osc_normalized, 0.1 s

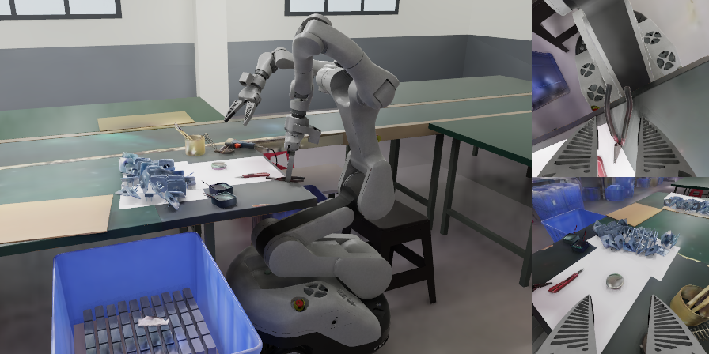R 326 -403 169, 60 43 -67, 58 -81 0, 94. L 216 -62 22, 13 -6 -99, 42 91 0, 68. Camera 921 1627 682, -32 -88 -34, -94 34 0

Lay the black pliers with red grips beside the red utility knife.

[0.000, 0.000, 0.000, 0.000, 0.000, 0.000, -0.58, 0.000, -0.002, -0.003, 0.000, 0.000, 0.000, -0.17]
